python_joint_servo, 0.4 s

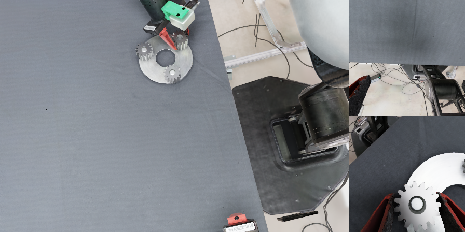R joints 3 114 -52 3 -59 -77, 180 -244 32, -40 48 -78, 77 64 -1, 42. L joints -29 122 -22 6 87 -102, 173 237 159, -15 -7 -99, 2 -100 7, 93. Camera 273 132 709, -6 -26 -97, -98 22 0
right.servo_j([0.055, 1.998, -0.904, 0.059, -1.032, -1.351])
right.gripper.move(0.042)
left.servo_j([-0.506, 2.135, -0.382, 0.110, 1.518, -1.778])
left.gripper.move(0.093)

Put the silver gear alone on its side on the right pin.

right.servo_j([0.043, 2.005, -0.924, 0.058, -1.028, -1.366])
right.gripper.move(0.026)
